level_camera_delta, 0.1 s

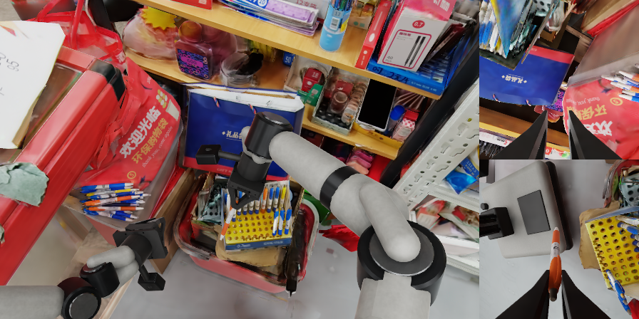R 11 782 332, -28 89 -36, 23 43 87, 10. L -161 850 312, 25 60 76, -94 34 4, 18. Camera 970, 2 87 49, 100 -2 0

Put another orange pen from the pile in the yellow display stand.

R515503512504483496494 L484504512485468492502
